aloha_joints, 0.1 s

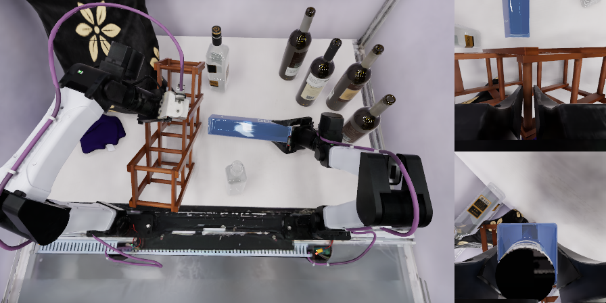R joints -2 90 26 17 -35 92, 313 -186 60, 56 57 -60, -76 5 -65, 60. L joints -20 85 82 -66 31 74, 281 138 219, 11 -59 -80, -97 11 -21, 12. Camera -32 -23 830, 33 0 -94, 1 -100 0
[-0.352, 1.480, 1.431, -1.149, 0.543, 1.288, 0.15, -0.037, 1.571, 0.446, 0.292, -0.614, 1.605, 0.71]

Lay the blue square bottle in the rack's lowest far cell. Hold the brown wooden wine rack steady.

[-0.352, 1.480, 1.431, -1.149, 0.543, 1.288, 0.00, 0.001, 1.564, 0.468, 0.382, -0.666, 1.658, 0.22]
